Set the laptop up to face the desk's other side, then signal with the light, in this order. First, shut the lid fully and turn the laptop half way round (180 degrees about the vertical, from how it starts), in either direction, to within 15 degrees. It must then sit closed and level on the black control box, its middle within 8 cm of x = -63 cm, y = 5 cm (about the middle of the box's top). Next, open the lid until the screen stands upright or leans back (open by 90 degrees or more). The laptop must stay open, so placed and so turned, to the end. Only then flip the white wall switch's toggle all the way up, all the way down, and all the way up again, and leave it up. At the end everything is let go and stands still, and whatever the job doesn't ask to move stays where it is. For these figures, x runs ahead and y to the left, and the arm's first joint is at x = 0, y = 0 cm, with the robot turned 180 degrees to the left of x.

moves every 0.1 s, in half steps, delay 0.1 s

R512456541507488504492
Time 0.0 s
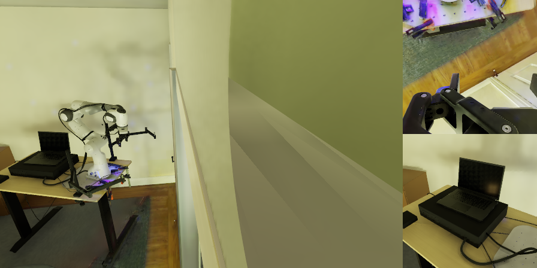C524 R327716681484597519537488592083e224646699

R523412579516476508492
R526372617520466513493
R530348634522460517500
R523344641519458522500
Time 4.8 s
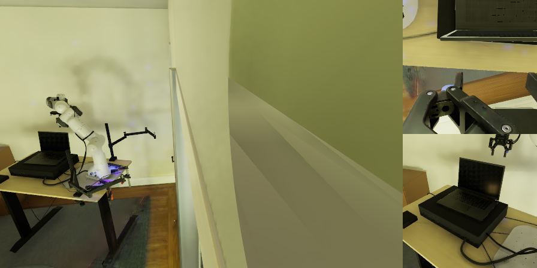C524 R136718785499597475401501511075e209658707

R492496509
R493498507
R495500504
hold
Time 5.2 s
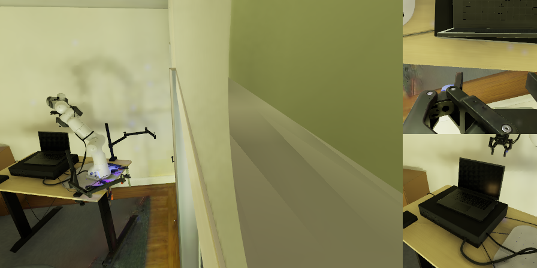C524 R135718786497597476401500510075e209658708

hold
R503498495
R503498495
R502496497
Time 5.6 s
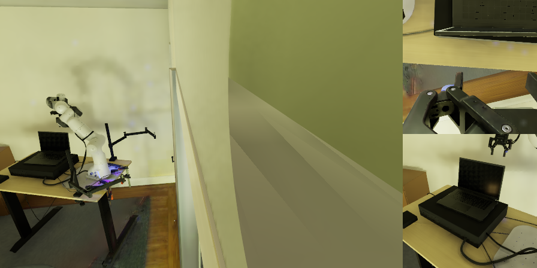C524 R135718786498597476400500510075e208659709

R504498498
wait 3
R497536491
R492574483
R486610470
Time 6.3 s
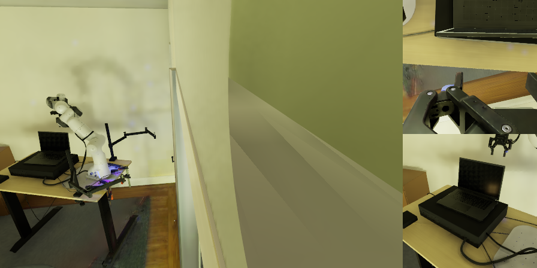C524 R135719786498597475400501510075e208659708

R479632463
R481602449
R484564440506502502500
R490524431508502503500
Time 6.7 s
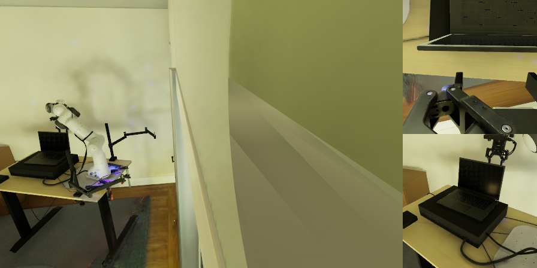C524 R133734780500596473400502509075e205661703

R493498426508502505500
R494492403509504504500
R495494382511506505500
R495510354511504502500
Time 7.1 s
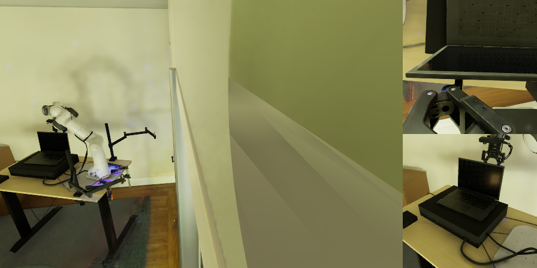C524 R130735771500597478400502508075e207658694

R493526331512504500500
R496552326512502500500
R500572331513502502500
R504598347514502500500
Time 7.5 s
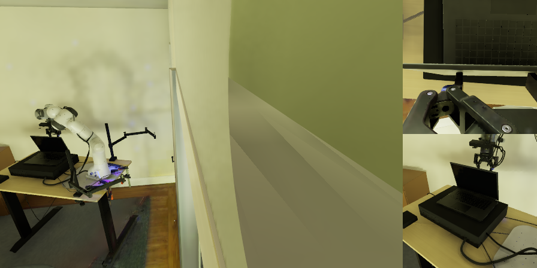C524 R126736749499599483400501509075e214653680

R508614362514504500500
R511630383516504498500
R514642402516504498500
R514642428516504498500
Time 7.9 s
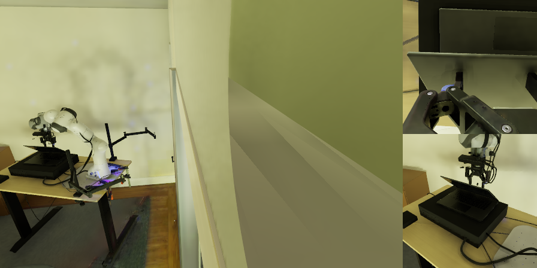C524 R125750727500599489400500508075e220653668

R514638449516504498500
R514622471516506498500
R513606484516506498500
R512588493514504500500
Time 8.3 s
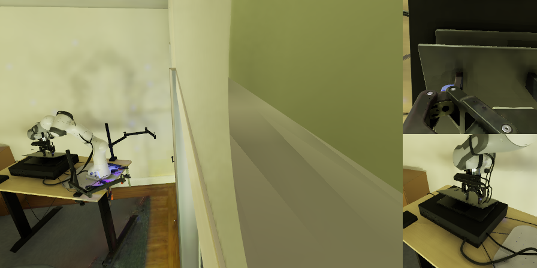C524 R126768718501600493400502508075e218658660

R508576498513504499500
R509566504510504499500
R508558505509504501500
R509550508509504501500
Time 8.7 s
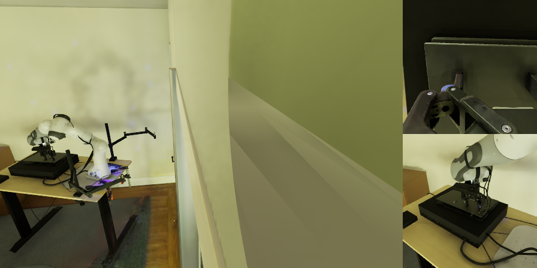C524 R127778716502600497400503509075e215662656

R509546508509502501500
R507534507509502501500
R500500500500500500500
hold
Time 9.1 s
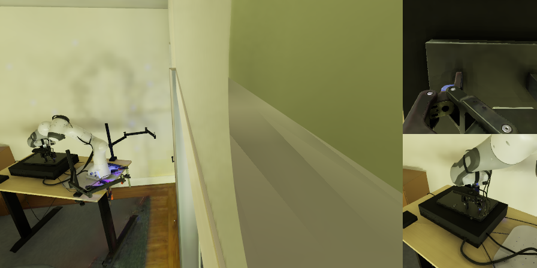C524 R127781716503600498401503510075e214664656

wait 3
R503508499
R503514499
R503516499
R503520499
R502526501
R502528501
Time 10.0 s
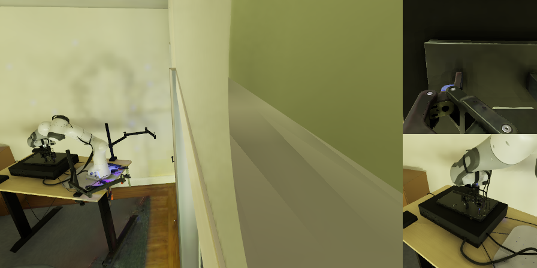C524 R126781716502600497401503510075e213664656

R500500500500500500500
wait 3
R500506500
R500512500
R500514500
R500520500
R500526500
R500528500
R500528500
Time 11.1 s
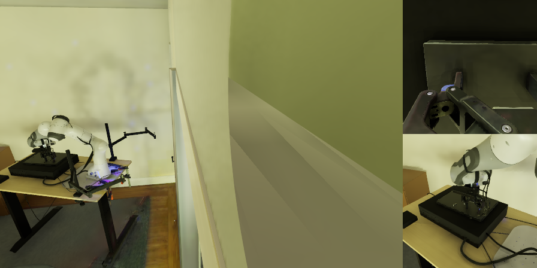C524 R126781716502600497401502511075e213664656

R502528501
R502528501
R503528499
R500500500500500500500
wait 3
R500506500
R500512500
R500514500
R500520500
R500526500
R500528500
R502528501
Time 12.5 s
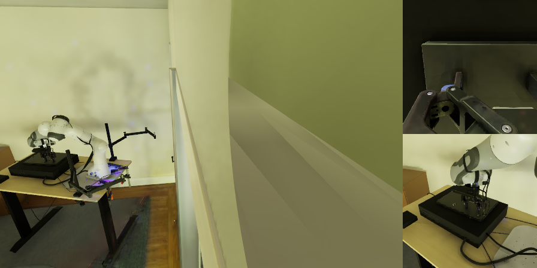C524 R126781715501600496401502512075e213664656

R502528501
R500500500500500500500
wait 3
R500506500
R500512500
R500514500
R500520500
R500526500
R500528500
R500500500
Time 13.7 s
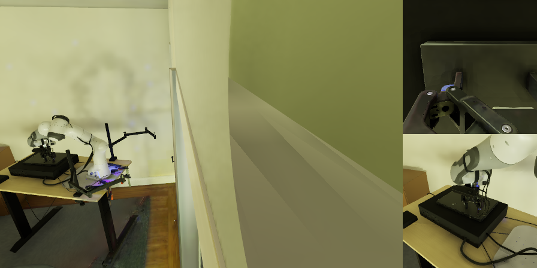C524 R125781715501600495401501512075e213664656

hold
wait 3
R501468503
R502438504
R529430540498524499500
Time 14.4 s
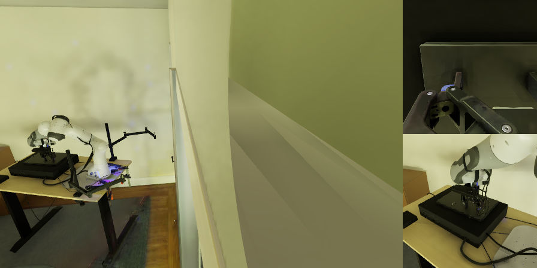C524 R125780716501600495401501512075e213664656

R555436574498548499500
R583460607495568497500
R605482625494580494500
R608498623493582496500
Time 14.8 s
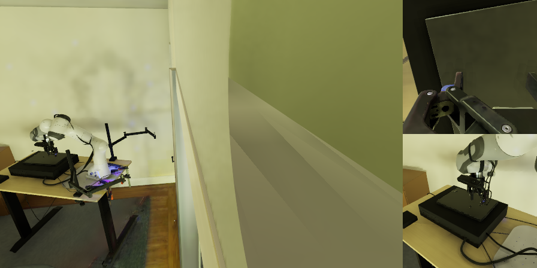C524 R131771728500600496405502532075e214662657

R601504616493580496500
R585506601494574498500
R572506587494568498500
R561508575496560499500
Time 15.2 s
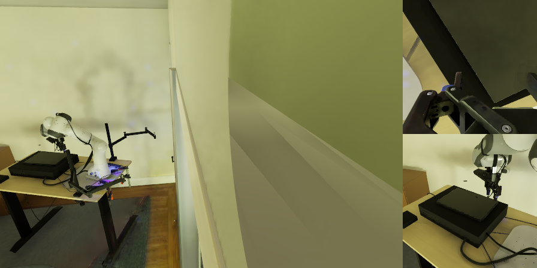C524 R145770747501600493424505565075e212661662

R553510568497556498500
R537528546498542499500
R523546527498530499500
R507558507500518500500
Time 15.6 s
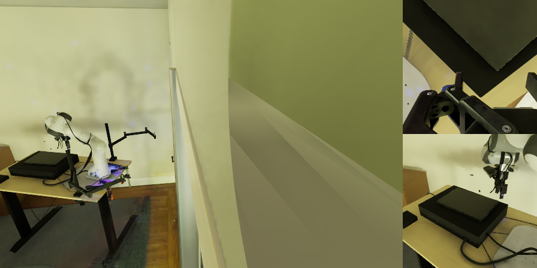C524 R152771757499600491441507581075e209661667

R499564497501512498500
R497562498504508498500
R494556501506508499500
R492548505506508502500
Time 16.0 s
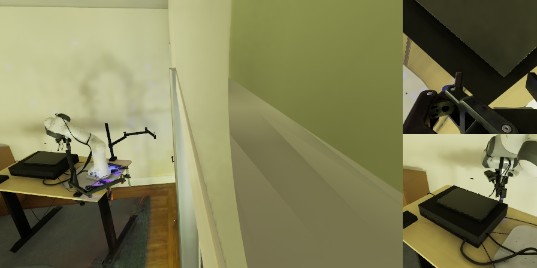C524 R152779756500599489444509582075e206664667

R490542508506506502500
R493530510506506502500
R494520513505506503500
R494512513505506503500
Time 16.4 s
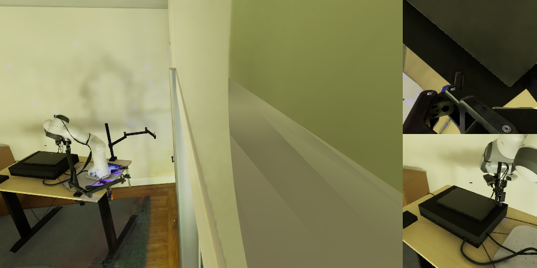C524 R152784755501599489445510583075e204667667

R492508512505504503500
R492506512505504503500
R493506510505504503500
R495506508503504502500
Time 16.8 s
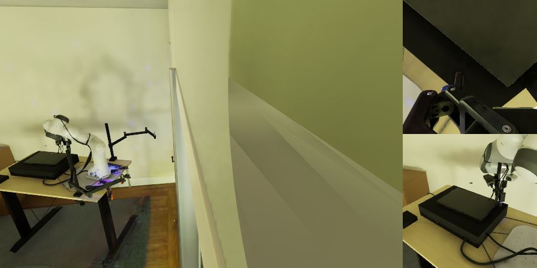C524 R152784756501600490445508583075e204667667

R498506503
hold
hold
hold
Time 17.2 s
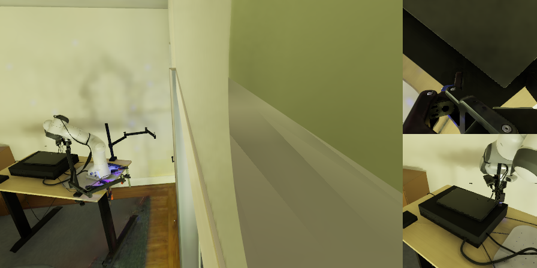C524 R151785757500600492447507584075e203668667

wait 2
R499500494
R497502486
R494506480
R493508474
R494508470
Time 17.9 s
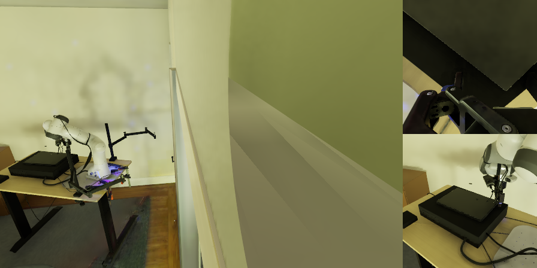C524 R151786756500600491447507584075e203668667

R495506468499498502500
R495506463
R493506455494498501500
R490508441492496502500
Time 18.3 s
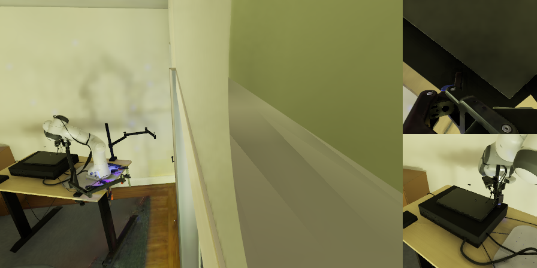C524 R150786754499600492447507585075e204668666

R486508429487496501500
R485510416484496502500
R482510407482494502500
R482510395482496502500
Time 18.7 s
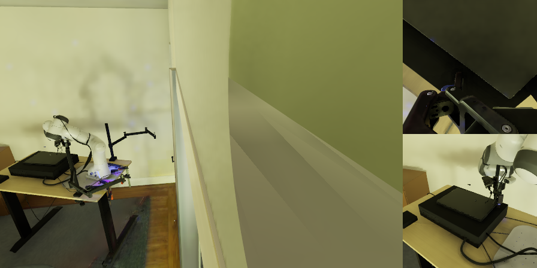C524 R150786754499600492448507585075e204668666

R484508385482500502500
R485508376482502502500
R486506367482502502500
R487504365480502501500
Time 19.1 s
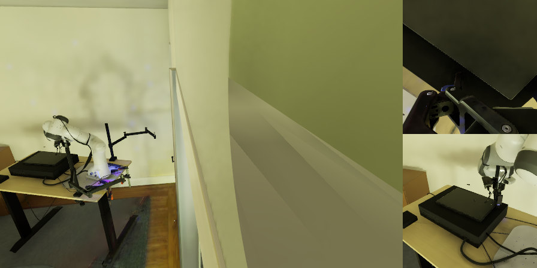C524 R150787752499600492451506587075e205668664

R490502369480502501500
R489500374480504501500
R489500374479504503500
R489500371479504503500
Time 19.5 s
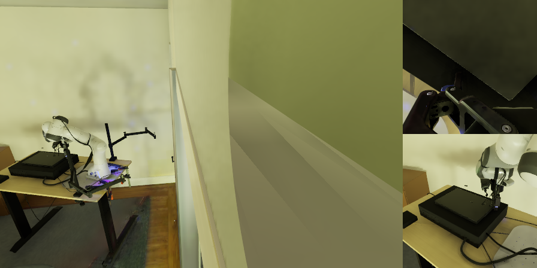C524 R149787747499600493456505589075e207667660

R485502361479506503500e549476465
R486502350479508503500
R484502352479506503500
R484504356479504503500
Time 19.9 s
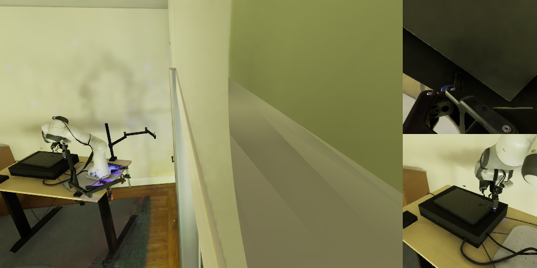C524 R149787742498600494461505592075e209667657

R484504356479506503500e549478465
R483504353479504503500
R486504367479498503500
R486502379477498502500e537480479
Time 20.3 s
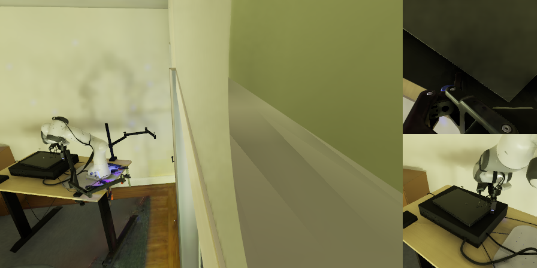C524 R148787737497600494466504594075e212667654

R486502371477500502500
R485502369477498502500
R486502379479496503500
R486504379477496502500e535482482
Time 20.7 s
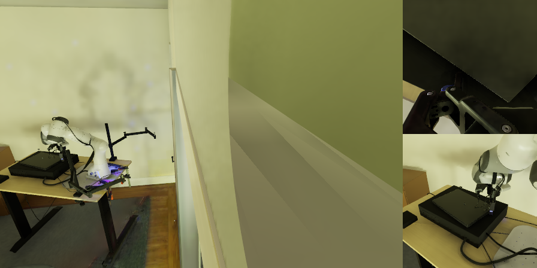C524 R148787734496600494469504595075e213666652

R485504373477498502500
R485502376480498501500
R484502375477498502500e536482481
R485502376477496502500
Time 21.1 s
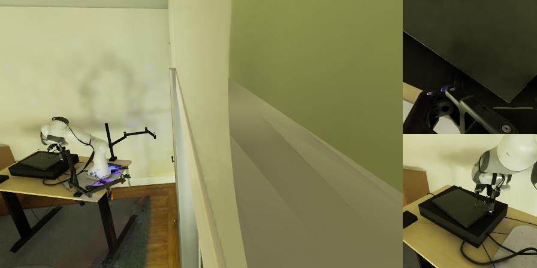C524 R147787733496600495471504596075e214666652

R486502381477494502500e534484484
R486502381477494502500e534484484
R488502387477492502500
R500500500500500500500
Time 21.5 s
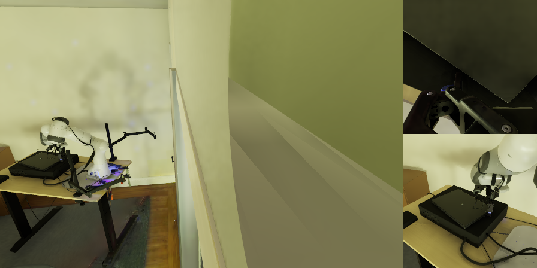C524 R147787731495600495473504596075e215666650

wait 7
R501466503
R503430507
R505398508
R509376501
R492382490496482495500
